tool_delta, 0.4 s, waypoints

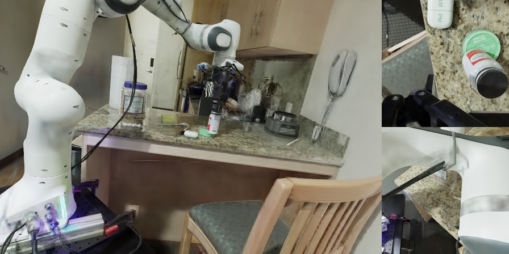R 129 175 1008, -3 100 3, 10 -3 99, 87. Camera 319, 4 27 96, 99 -16 0

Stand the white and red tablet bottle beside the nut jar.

R474532503503497513500
